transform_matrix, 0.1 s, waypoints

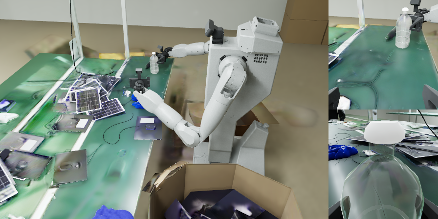R 563 -510 103, 49 87 -4, 87 -49 -1, 69. L 586 -76 166, 17 -98 -14, -98 -17 1, 89. Camera 178 1639 1114, 12 -82 -56, -99 -14 0
right matrix: 0.033 0.869 0.494 0.563 0.032 -0.495 0.868 -0.510 0.999 -0.013 -0.044 0.103; gripper: 0.069
left matrix: 0.031 -0.985 0.171 0.586 -0.133 -0.174 -0.976 -0.076 0.991 0.008 -0.136 0.166; gripper: 0.089

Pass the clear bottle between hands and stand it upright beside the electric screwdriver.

right matrix: 0.038 0.867 0.497 0.563 0.030 -0.498 0.867 -0.510 0.999 -0.018 -0.045 0.103; gripper: 0.090
left matrix: 0.040 -0.985 0.168 0.586 -0.139 -0.172 -0.975 -0.076 0.989 0.016 -0.144 0.165; gripper: 0.090
